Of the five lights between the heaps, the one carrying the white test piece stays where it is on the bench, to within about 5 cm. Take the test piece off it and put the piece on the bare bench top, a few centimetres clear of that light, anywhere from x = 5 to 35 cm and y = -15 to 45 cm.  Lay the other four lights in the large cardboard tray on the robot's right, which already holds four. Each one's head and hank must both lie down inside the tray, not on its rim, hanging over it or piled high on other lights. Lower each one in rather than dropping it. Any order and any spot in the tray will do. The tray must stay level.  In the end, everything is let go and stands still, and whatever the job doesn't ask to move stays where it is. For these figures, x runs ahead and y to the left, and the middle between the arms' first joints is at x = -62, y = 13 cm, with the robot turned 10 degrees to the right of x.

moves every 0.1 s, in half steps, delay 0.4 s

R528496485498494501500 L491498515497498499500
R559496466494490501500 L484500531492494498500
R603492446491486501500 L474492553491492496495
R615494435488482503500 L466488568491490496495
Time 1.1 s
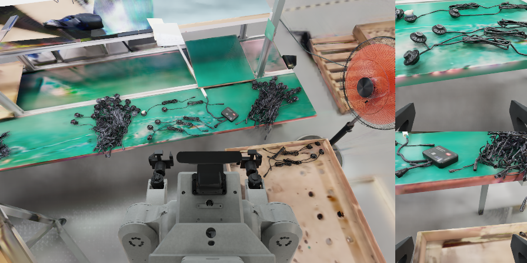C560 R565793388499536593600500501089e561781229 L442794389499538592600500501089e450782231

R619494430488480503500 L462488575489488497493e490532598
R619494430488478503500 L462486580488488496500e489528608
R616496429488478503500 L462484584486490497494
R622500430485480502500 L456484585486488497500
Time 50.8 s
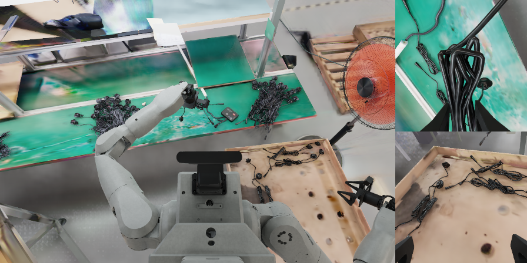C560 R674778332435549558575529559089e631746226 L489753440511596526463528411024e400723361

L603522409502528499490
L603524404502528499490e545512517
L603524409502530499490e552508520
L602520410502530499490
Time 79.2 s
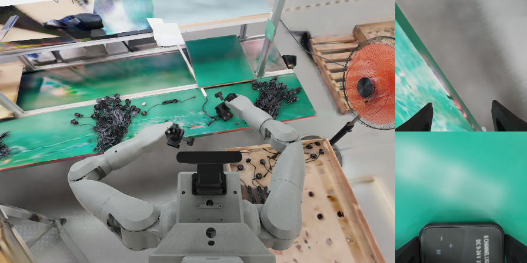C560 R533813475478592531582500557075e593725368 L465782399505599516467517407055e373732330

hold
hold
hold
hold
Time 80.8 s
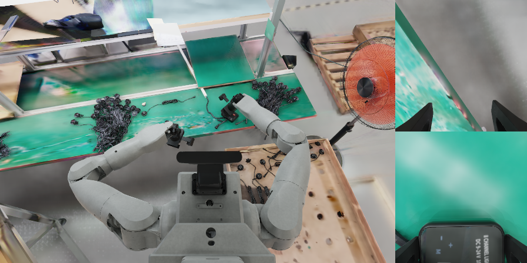C560 R541813471473593526570500571081e600724366 L465782399505599516467517407055e373732330

hold
hold
hold
hold
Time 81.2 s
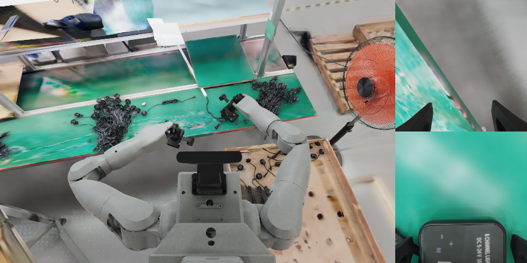C560 R541813471472593526570501572089e601724365 L465782399505599516467517407055e373732330

hold
R507474493
R515448486
R536418475
R556398473
R566394467e592458458
R566400462e588460456
R554426465
R543448471
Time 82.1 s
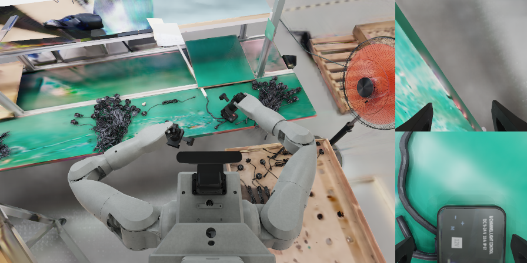C560 R542803466472593525569502573089e609720363 L465782399505599516467517407055e373732330

R522472486
R509492495
hold
hold
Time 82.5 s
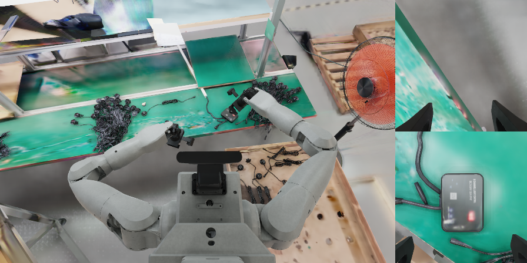C560 R552785460472592526569501572089e623713356 L465782399505599516467517407055e373732330

hold
hold
hold
hold
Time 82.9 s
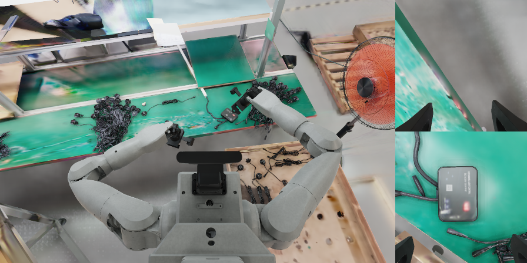C560 R555782459472592527570500572089e626711354 L465782399505599516467517407055e373732330

hold
hold
hold
hold
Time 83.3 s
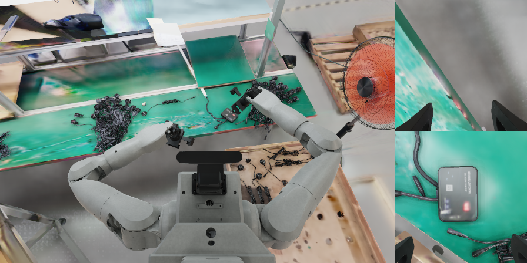C560 R555782459472592527570500572089e626711354 L465782399505599516467517407055e373732330

hold
hold
hold
hold
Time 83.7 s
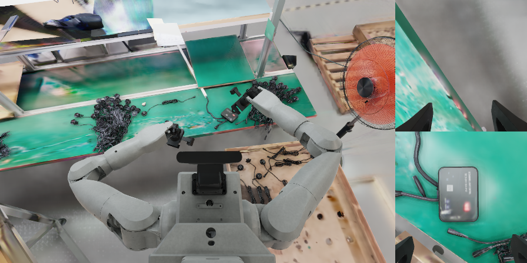C560 R555782459472592527570500572089e626711354 L465782399505599516467517407055e373732330

done
